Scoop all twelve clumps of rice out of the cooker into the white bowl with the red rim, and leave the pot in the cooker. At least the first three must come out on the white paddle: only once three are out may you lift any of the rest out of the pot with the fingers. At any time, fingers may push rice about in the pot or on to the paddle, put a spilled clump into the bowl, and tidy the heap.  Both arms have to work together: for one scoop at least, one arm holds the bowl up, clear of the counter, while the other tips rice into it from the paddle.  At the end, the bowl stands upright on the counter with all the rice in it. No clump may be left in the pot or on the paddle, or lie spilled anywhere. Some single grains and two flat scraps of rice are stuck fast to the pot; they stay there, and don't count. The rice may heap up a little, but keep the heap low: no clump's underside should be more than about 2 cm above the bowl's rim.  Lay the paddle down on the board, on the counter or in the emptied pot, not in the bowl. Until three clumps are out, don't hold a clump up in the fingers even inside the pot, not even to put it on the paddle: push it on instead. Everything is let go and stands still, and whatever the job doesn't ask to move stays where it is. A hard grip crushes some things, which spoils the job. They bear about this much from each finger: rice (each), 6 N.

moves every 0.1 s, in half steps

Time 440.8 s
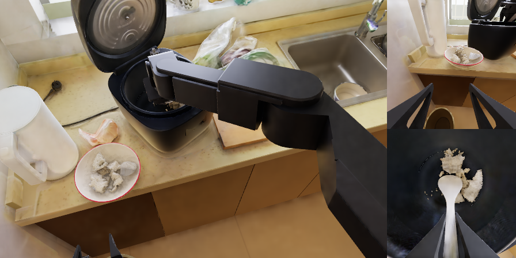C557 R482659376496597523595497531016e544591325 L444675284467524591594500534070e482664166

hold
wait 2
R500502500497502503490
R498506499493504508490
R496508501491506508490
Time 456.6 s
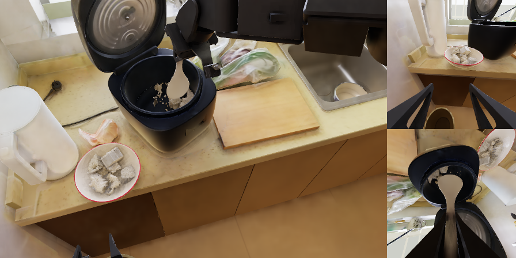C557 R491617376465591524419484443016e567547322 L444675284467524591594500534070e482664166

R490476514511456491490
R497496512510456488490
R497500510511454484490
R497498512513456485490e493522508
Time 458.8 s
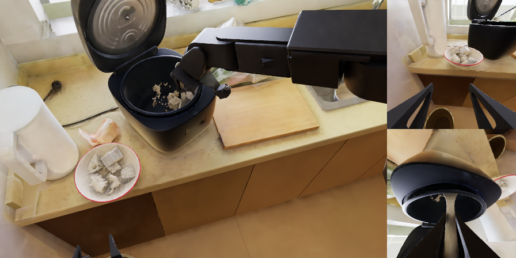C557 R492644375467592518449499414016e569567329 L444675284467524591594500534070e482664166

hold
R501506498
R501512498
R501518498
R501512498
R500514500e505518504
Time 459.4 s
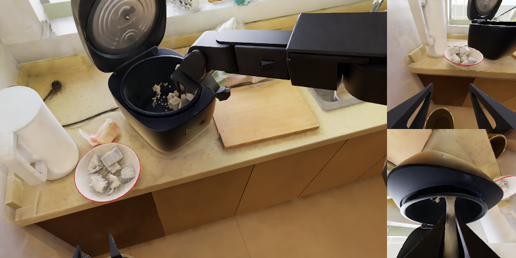C557 R492645375466592518450499414016e569568329 L444675284467524591594500534070e482664166

R500516500e503522503
R500520500
R499514504497502497490
R494516505
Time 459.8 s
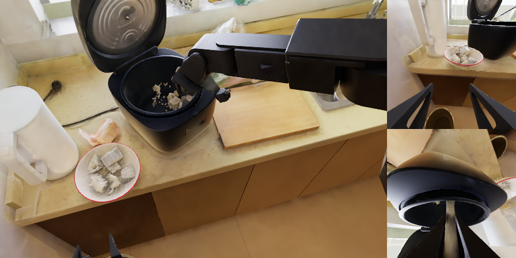C557 R493648376467593518449499414016e569571330 L444675284467524591594500534070e482664166

R490518505497500495490
R484516499497500495490
R483516501
R485518502
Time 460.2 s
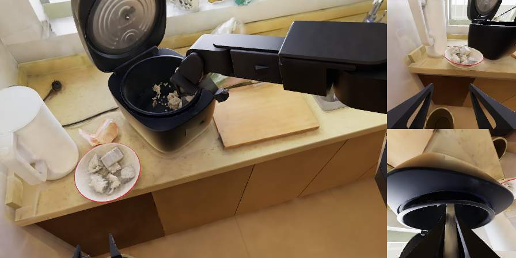C557 R492650377469594517449499414016e567573330 L444675284467524591594500534070e482664166

R485518500
R483516501
R482514503
R481512501
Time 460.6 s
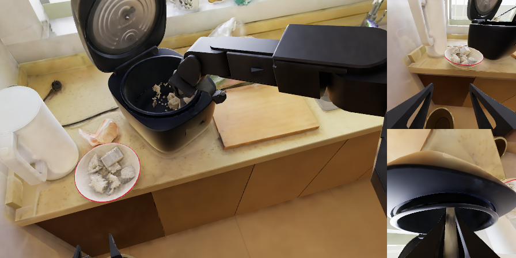C557 R491652377469594516449498414016e565575330 L444675284467524591594500534070e482664166

R482512503501498498490
R483510508501496498490
R480510511
R480508511502498499490
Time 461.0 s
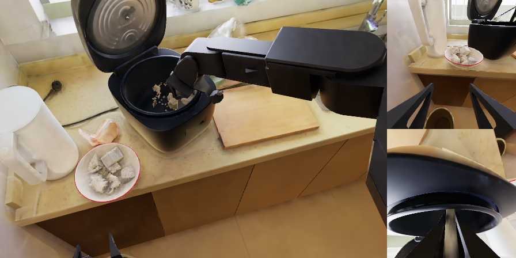C557 R489654378469594515451497413016e562576329 L444675284467524591594500534070e482664166

R481506509
R479502508502488501490
R475498507502480501490
R476498512502482499490
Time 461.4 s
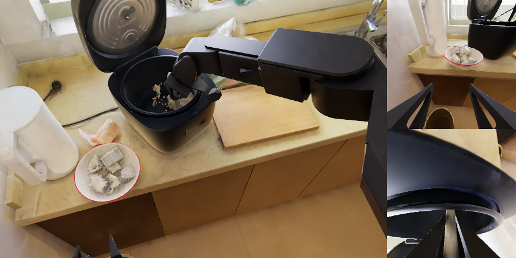C557 R487655378467594510461497408016e558578329 L444675284467524591594500534070e482664166

R478496512504486499490
R478494512504492501490
R476492512504496501490
R472492511504496501490
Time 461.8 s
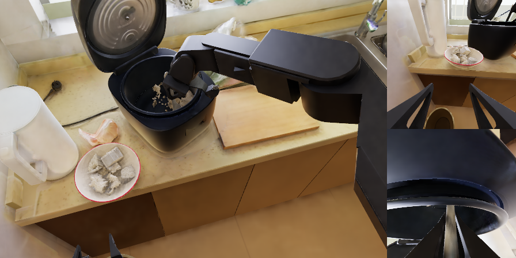C557 R484656379467594508468497405016e554580328 L444675284467524591594500534070e482664166

R471492508504494501490
R472490509504494501490
R474490509504496501490
R472490509506498500490
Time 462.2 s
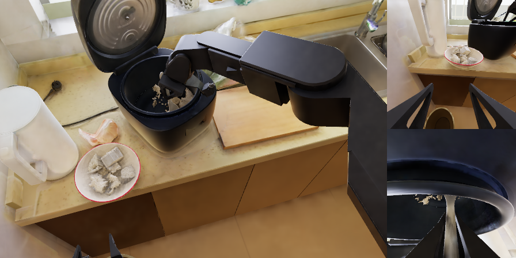C557 R482656379467594507472497404016e550581327 L444675284467524591594500534070e482664166

R472490504508498500490
R500500500500500500490
R500500500500500500490
R499498504
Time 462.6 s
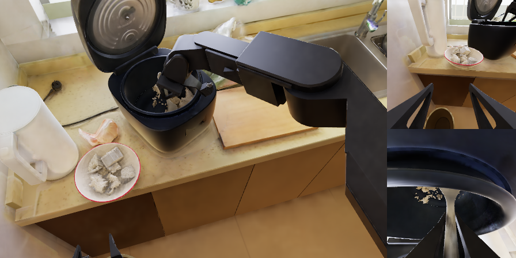C557 R481656379467594508473499404016e549581327 L444675284467524591594500534070e482664166

R499498504
R499498504
R499494502501504502490
R501488502503506503490
R500500500500500500490
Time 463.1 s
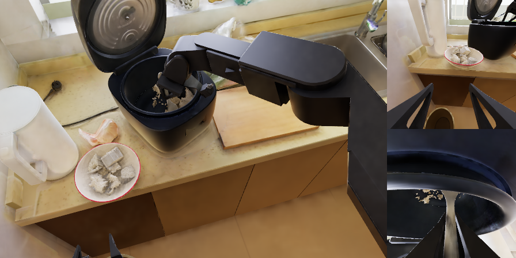C557 R481656379467594509471499404016e550581327 L444675284467524591594500534070e482664166

R500500500500500500490
R496500505
R496500501
R496500501
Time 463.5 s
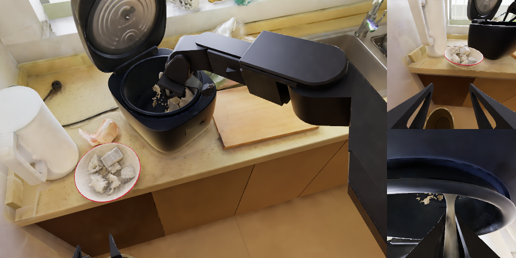C557 R482656379467594509471499404016e550581327 L444675284467524591594500534070e482664166

R496500501
R496492501
R496486501
R496486501
R496486501
R495486503
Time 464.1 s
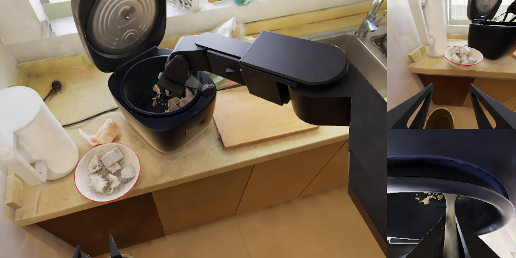C557 R482656379468594509471499404016e550581327 L444675284467524591594500534070e482664166

R497486503
R496486505
R496486505
R498488506
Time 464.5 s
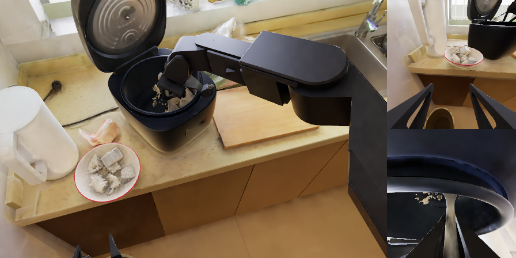C557 R481656378467594508471498404016e550581327 L444675284467524591594500534070e482664166

R498490506
R499490504
R498490506
R497490503
R499492504
R498496501
R498498501
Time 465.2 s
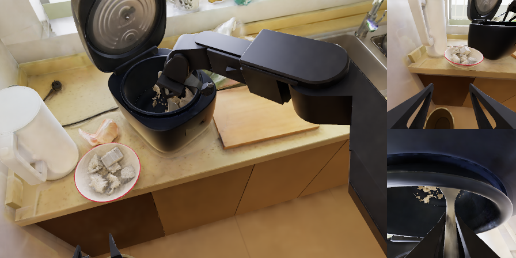C557 R481655379467594509471499404016e551580327 L444675284467524591594500534070e482664166

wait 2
R494498498501498504490
R494496498504498509490
R495498503502498507490
R495498503
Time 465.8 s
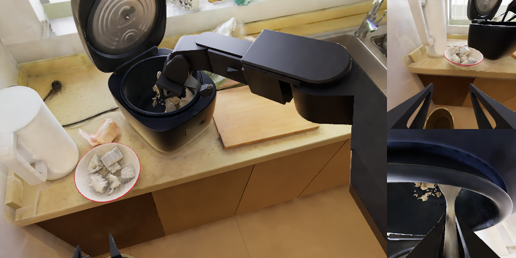C557 R480654378463593509472498404016e551580328 L444675284467524591594500534070e482664166

R490498507
R484500506
R474504497
R474506495
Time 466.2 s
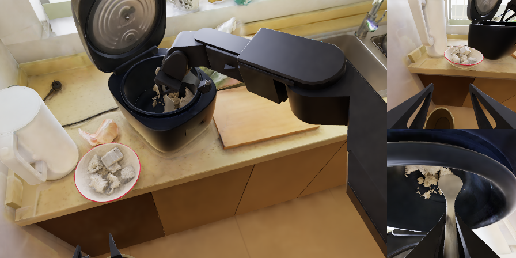C557 R479652380463592511472500404016e549580327 L444675284467524591594500534070e482664166

R478506496501498504490
R484510497502500509490
R483512495500500506490
R485516494
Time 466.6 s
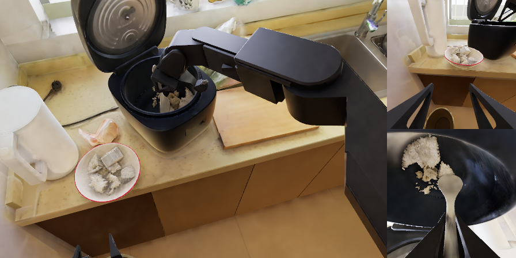C557 R476651381460591512471500404016e548580327 L444675284467524591594500534070e482664166

R483518493
R479518492499500504490
R481518493500502508490
R488518490
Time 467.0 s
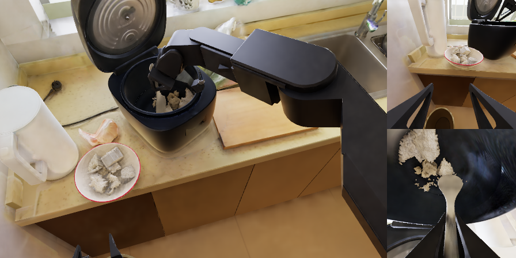C557 R474651382457589514470500405016e546580326 L444675284467524591594500534070e482664166

R495520488
R498520487
R499520489
R499520489
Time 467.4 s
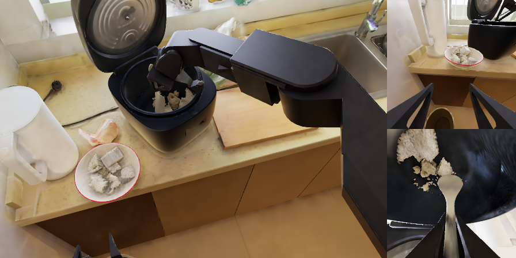C557 R473651382457589514470500405016e546581326 L444675284467524591594500534070e482664166

R499520489
R500516492
R499510496
R501504498
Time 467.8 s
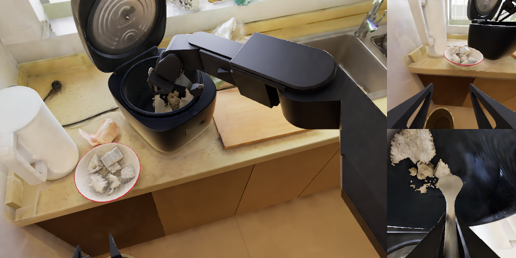C557 R473653381457589513470499405016e546582326 L444675284467524591594500534070e482664166

hold
hold
R493494494504498487490
R487488488508496471490
R490442493504526485490
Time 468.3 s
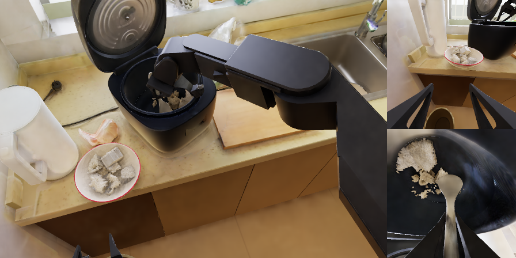C557 R474655379468594515465503406016e545580326 L444675284467524591594500534070e482664166

R497394503502556507490
R515376504501556511490
R519398506500552506490
R500424492496548505490
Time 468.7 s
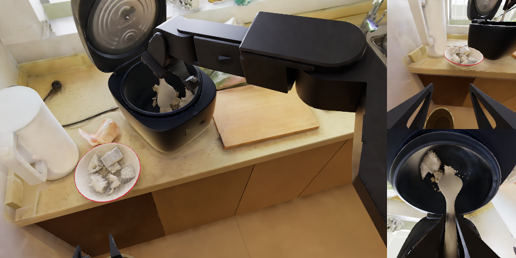C557 R478638382475593528428501431016e551569326 L444675284467524591594500534070e482664166

R494426486496546505490
R499386481500568506490
R498348464502588509490
R494382455502576528490
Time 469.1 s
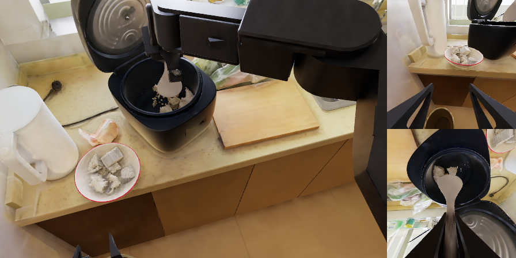C557 R483619380489592538401495484016e550562324 L444675284467524591594500534070e482664166

R500442458506564543490e553536524
R532508455492564548490
R539536457483566551490
R519528447480562555490
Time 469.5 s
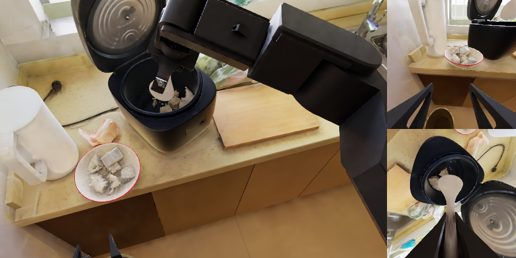C557 R487621372481589542409468526016e562577329 L444675284467524591594500534070e482664166

R531490465489578551490e590578514
R542492462475594559490e604562509
R574518467463610550490e611566505
R571532456452608536490e587562500
